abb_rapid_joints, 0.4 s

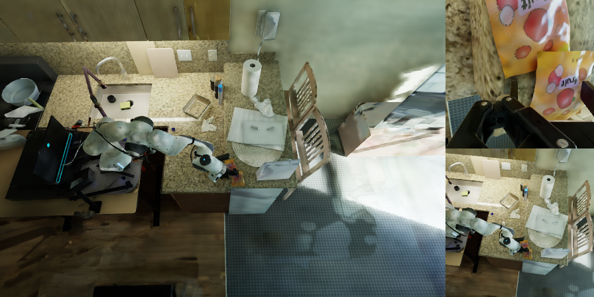R joints -28 51 9 -89 11 168 63, 765 -284 142, 50 -5 -87, 86 -9 50, 72. Camera 601 -813 1644, 8 45 -89, 99 -17 0
MoveAbsJ [-27.7,51.2,8.7,-88.6,11.1,168.4,63.3], vmax, fine, tool0;
g_MoveTo 71.5;

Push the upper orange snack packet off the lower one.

MoveAbsJ [-19.0,49.8,1.1,-90.8,12.0,170.1,73.8], vmax, fine, tool0;
g_MoveTo 71.7;
